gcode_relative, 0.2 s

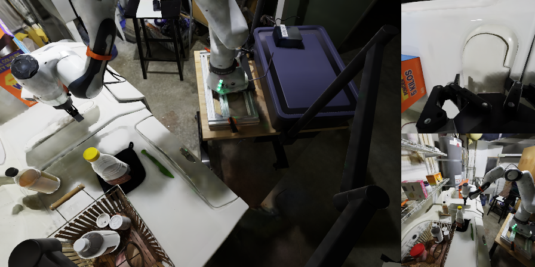R 664 192 60, 21 -24 -95, -62 72 -32, 83. Camera 166 703 763, -4 -45 -89, -100 9 0

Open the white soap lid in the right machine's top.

G91 G1 X13.9 Y-16.9 Z19.1 A0.1 B-0.2 C0.1 S83.4
